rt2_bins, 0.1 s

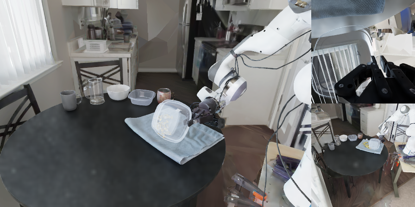R 429 -80 149, 22 96 -17, -96 24 14, 16. Camera 152 589 550, 50 -76 -41, -83 -55 2

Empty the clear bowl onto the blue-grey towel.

0 128 129 128 125 129 128 254
